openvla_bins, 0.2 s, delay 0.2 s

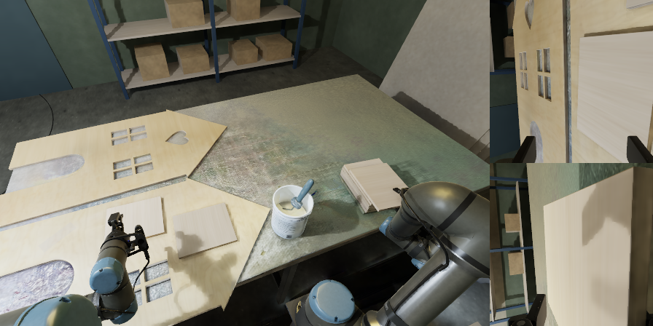R 651 147 1106, -20 -39 90, 7 91 41, 70. L -444 232 929, -28 -19 94, 19 95 25, 81. Camera 1016, 0 -69 -72

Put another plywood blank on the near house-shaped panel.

128 117 116 127 128 128 68 133 120 124 128 133 132 233
